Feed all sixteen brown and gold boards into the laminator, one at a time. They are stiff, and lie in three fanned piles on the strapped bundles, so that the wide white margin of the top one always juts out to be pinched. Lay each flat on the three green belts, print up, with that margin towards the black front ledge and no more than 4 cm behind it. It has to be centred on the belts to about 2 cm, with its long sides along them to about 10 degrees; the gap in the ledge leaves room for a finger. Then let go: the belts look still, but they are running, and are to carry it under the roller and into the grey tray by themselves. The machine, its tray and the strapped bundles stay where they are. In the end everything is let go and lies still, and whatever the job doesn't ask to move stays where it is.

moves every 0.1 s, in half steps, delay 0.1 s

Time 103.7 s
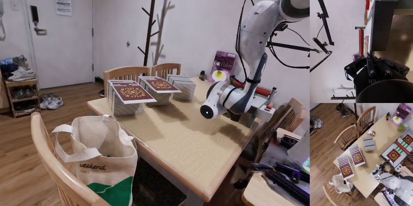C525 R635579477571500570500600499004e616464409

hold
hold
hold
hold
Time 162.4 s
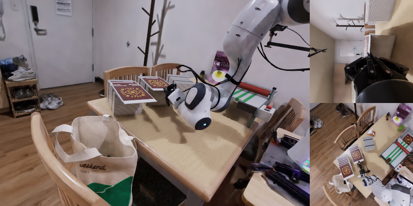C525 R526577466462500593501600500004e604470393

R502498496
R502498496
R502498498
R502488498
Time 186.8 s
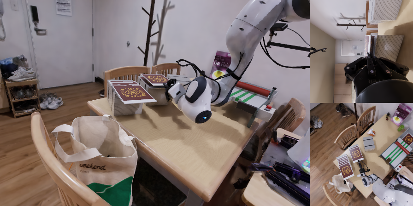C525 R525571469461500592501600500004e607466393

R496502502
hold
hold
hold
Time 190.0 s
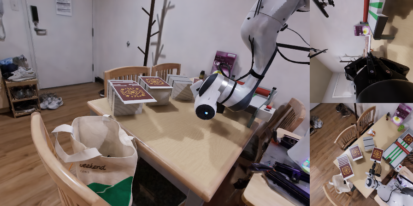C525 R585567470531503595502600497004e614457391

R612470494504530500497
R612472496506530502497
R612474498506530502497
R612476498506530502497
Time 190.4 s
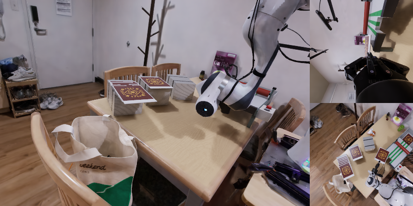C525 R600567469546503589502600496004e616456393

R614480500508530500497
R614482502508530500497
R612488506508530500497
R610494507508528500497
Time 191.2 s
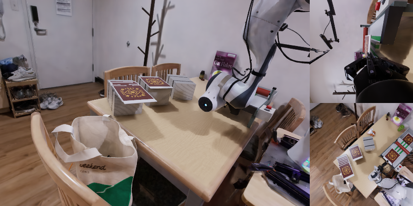C525 R629569473570501571501600497004e618457400

R537530512
R527530515
R523528519
R515520519
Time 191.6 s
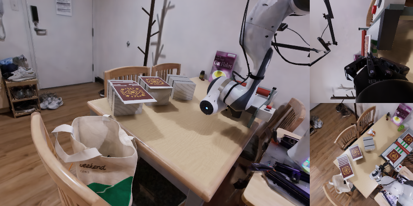C525 R633574474572501569502600498004e616460402

R511516519
R509514518504496502497
R507516518504494502497
R507516518504494502497
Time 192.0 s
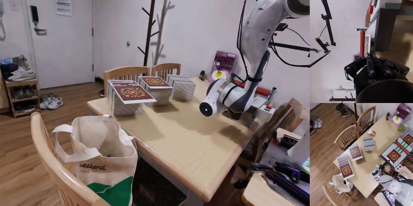C525 R635576474573501568501600497004e615462404

R507518518504494502497
R507514516504496502497
R505508516504496500497
R505504514504496500497
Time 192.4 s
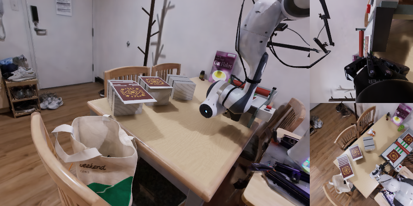C525 R635579475573501568501600497004e614464405

R503500514504494502497
R503500512504494502497
R504500510504494502497
R506500508
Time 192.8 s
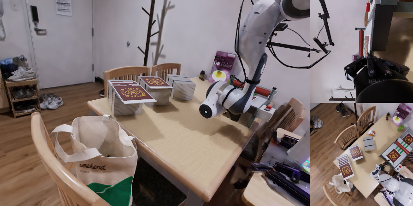C525 R635579476572500569501600498004e614464405

R506500502
R504498498
R500498494
R500498494
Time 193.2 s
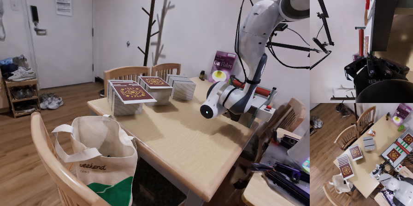C525 R636579477572500570501600499004e614465406

R500496496
R500494498
R500494500
R500494500
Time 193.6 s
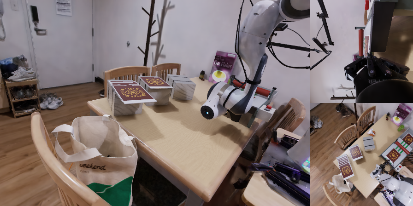C525 R636579477571500570501600499004e614465406

R500494500
R500494500
R500494500
R500496500
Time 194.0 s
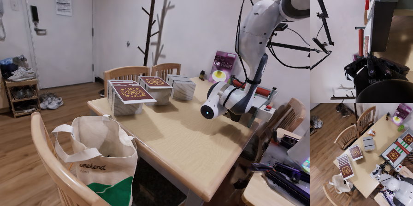C525 R636579477571500570500600499004e614464406

hold
hold
hold
hold
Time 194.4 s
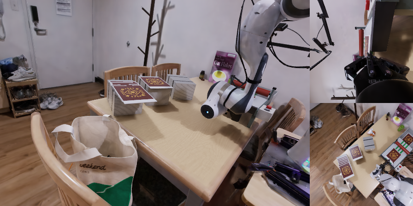C525 R636579477571500570500600499004e614464406

hold
hold
R500500500500500498527
R500500500500500498527
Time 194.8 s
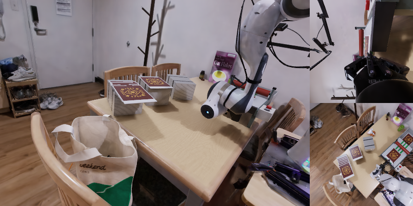C525 R636579477571500570500600499006e614464406

R500500500500500498525
R500500500500500498516
R500500500500500498508
hold
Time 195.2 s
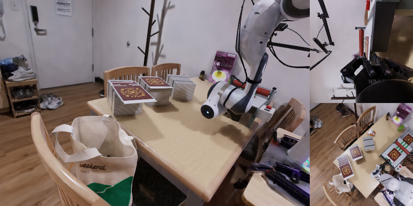C525 R636578477571500570500600500031e614464406

hold
hold
hold
hold
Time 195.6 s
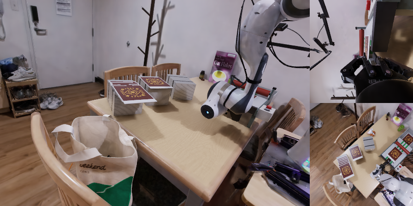C525 R636578477571500570501600499031e614464406

hold
hold
hold
hold
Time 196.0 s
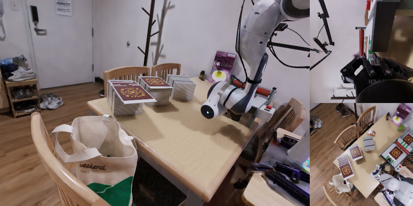C525 R636578477571500570501600499031e614464406

hold
hold
hold
hold
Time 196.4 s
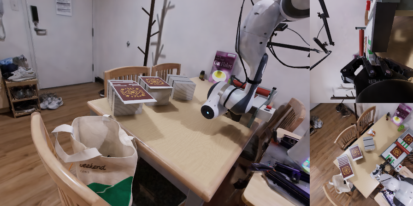C525 R636579477571500570501600499031e614464406

hold
hold
hold
hold
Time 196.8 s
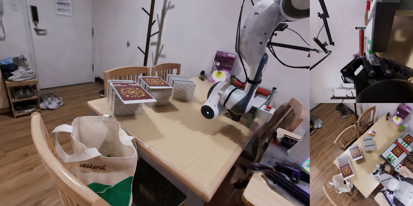C525 R636579477571500570501600499031e614464406

hold
hold
hold
hold
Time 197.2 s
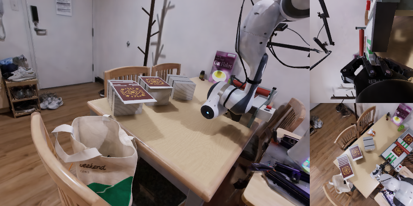C525 R636578477571500570501600499031e614464406

hold
R491494490
R479488477
R466470462
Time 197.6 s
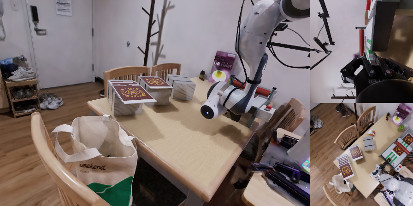C525 R635578477571499571501600500031e614464405

R459452448
R447444445498498502500
R438440449496494502500
R430446459494486504500
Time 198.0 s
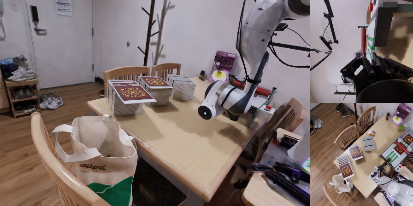C525 R625573471568498573502600501031e614462401

R430454464492480502500
R427464472492474502500
R425470478494470500500
R422476488494464500500
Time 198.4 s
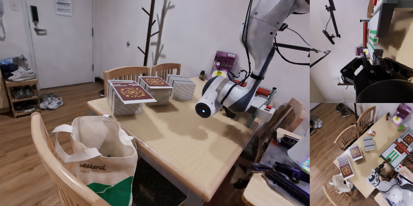C525 R612568466559500581500600500031e615458395

R420480492494462500500
R418486494494462500500
R418492496494462500500
R416498496492462500500
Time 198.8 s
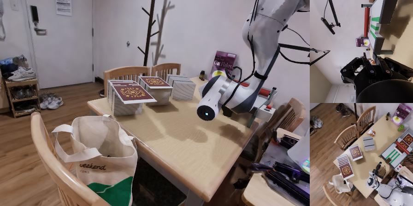C525 R598566466543499590501600501031e615457392

R414502498492462500500
R414506498490462500500
R412508500492462500500
R412510500492462498500
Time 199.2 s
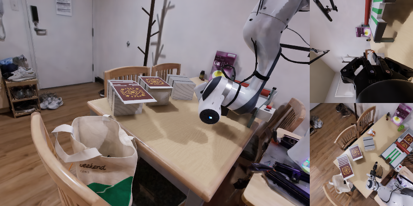C525 R584566466525499597501600500031e614457390

R412512500492462498500
R410516500492464498500
R410520500492464498500
R408522501494464498500
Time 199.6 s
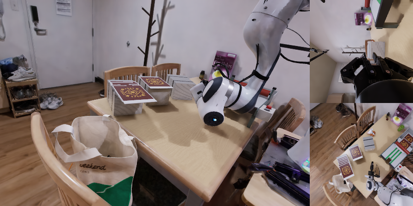C525 R569567465505500600501600500031e614457389

R408526503494464498500
R408528505496466498500
R408530507496468498500
R408532507496468498500
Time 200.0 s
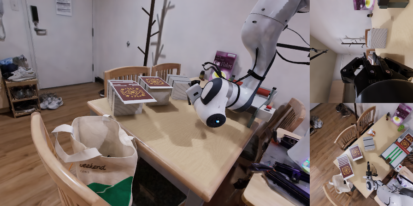C525 R557568465489500599501600500031e613458389

R408534507496468500500
R407536509496470500500
R411538512496472500500
R435534511496480502500
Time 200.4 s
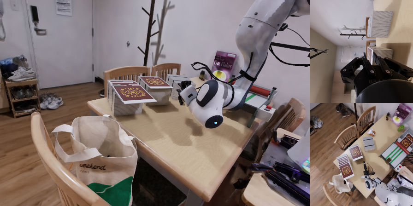C525 R541571465471499596502600502031e610462391

R445534511496484502500
R451532512496488502500
R451532512496488500500
R457528512494490500500
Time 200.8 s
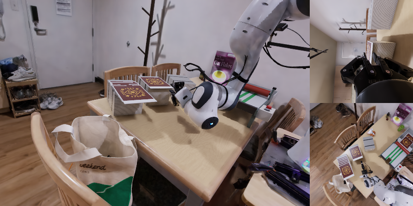C525 R533573466465498594501600503031e607466392

R465528512494492500500
R471526513494496500500
R477524511494498500500
R477524511
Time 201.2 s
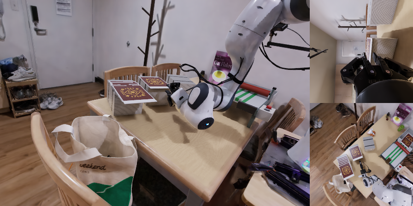C525 R528575467463498593500600502031e605469393

R479524511494498498500
R481524511496498496500
R483522511496498496500
R490520509496498496500
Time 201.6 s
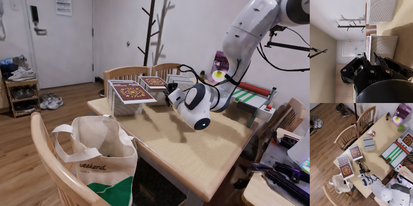C525 R526576468463497593499600502031e604471393

R494516508496498496500
R496514506496498494500
R498512506496498494500
R498512506496498494500
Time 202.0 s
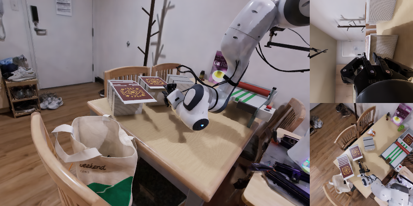C525 R525577468463498593499600502031e603472393

R498508506496498496500
R498506504
R500502500
hold
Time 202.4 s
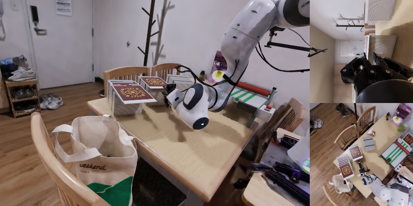C525 R525579469462500593501600500031e603472393

hold
hold
hold
hold
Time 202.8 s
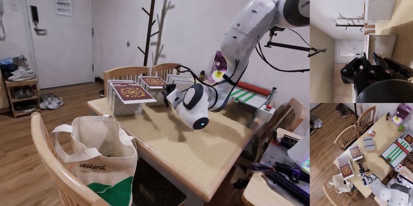C525 R525579469462500592501600500031e603472393

hold
hold
R495498518
R486498535
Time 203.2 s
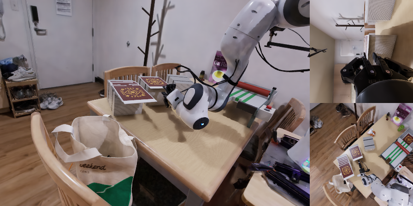C525 R525579469462500592501600500031e603472393

R482498545
R480500549
R484506537
R489510523
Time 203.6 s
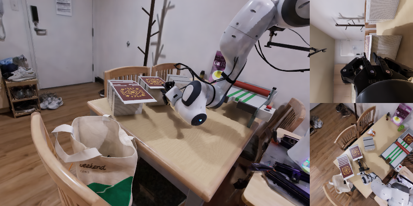C525 R523577475462500592501600500031e603472395

R491512512
R494512506
R494510504
R496508504
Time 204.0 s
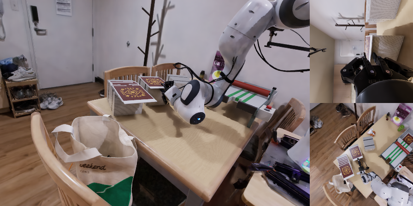C525 R522578476462500592501600500031e603473396

R496506504500500500469
R498504502500500500469
R500502500500500500472
R500500498500500500482
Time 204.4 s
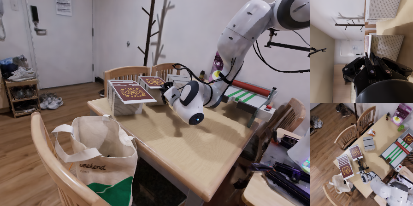C525 R522579476462500592501600501010e603474396

R500498498500500500491
hold
hold
hold
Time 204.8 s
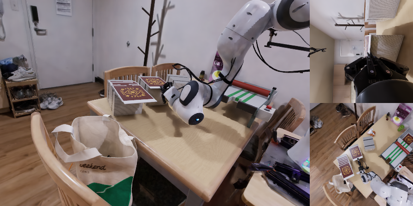C525 R522579476462500592501600500004e603474396

hold
hold
hold
hold
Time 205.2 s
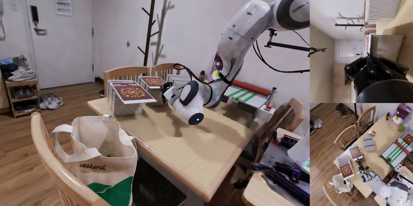C525 R522579476462500592501600500004e603474396

hold
hold
R502488498
R502478498
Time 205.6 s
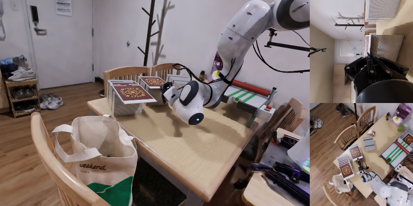C525 R521579476462500592501600500004e603474396

R506464490
R511452485
R515458487
R516468491
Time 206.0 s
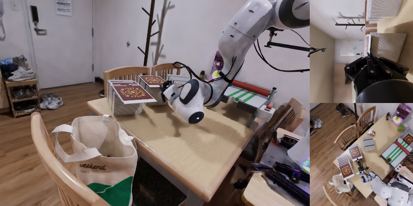C525 R520575475461500592501600501004e604472396

R518480495
R516488497
R516490499
R514490499
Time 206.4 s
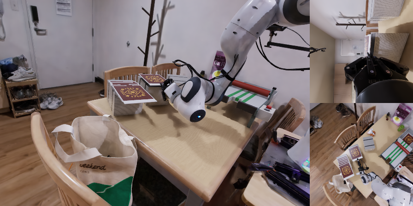C525 R521574474461500592501600501004e605470395

R512490499
R510492500
R508494500
R504498502
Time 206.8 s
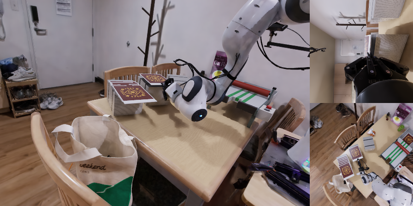C525 R522572474461500592501600501004e606469395

R504502502
hold
hold
hold
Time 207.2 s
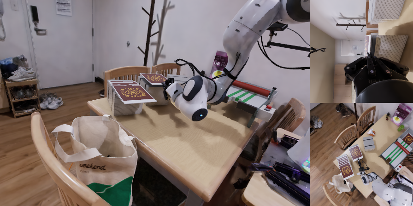C525 R523572474462500592501600500004e606468395

hold
R496502500
R496502500
R496502500
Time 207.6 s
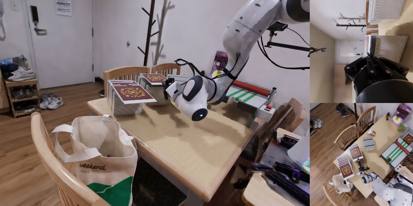C525 R523572474462500592501600501004e606468395

R496502500
R498502502
R498504502
R498504502
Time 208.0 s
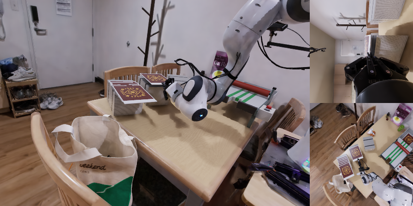C525 R523572474462500592501600501004e606468395

R498504502
R498504502
R498504502
R496502502
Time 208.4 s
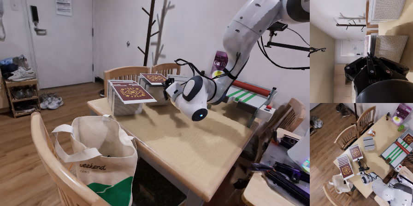C525 R523572474462500592501600501004e606468395

R496502500
hold
hold
hold
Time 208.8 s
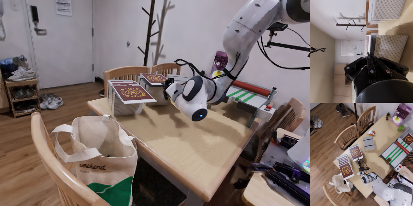C525 R523572474462500592501600501004e606469395

hold
hold
hold
hold
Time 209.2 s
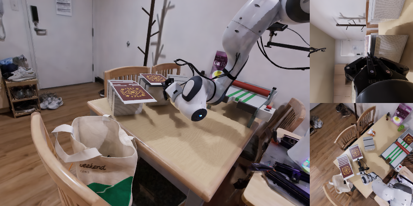C525 R522572474462500592501600501004e606469395

hold
R530492497500510500497
R558484495500518502497
R582478492500524500497
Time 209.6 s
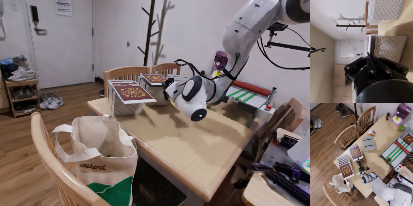C525 R525573475465501594501600499004e606468394

R599468487502528500497
R609464483502530498497
R613462484502530498497
R615460484504528498497
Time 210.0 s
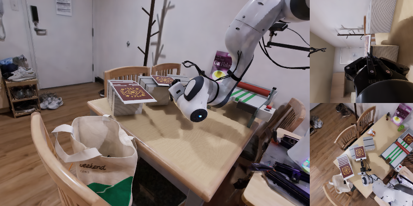C525 R537573475481502598500600498004e607466393

R615460484504528498497
R617460484504528498497
R615460484504530498497
R615460486504530498497
